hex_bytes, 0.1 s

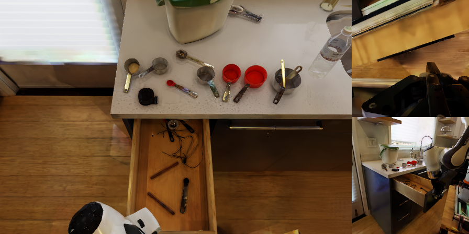R -71 767 -59, 25 93 -26, -96 28 7, 0. Camera 691, 0 89 46, 100 0 0

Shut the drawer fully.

6DA8187BF7F17C4813FFF
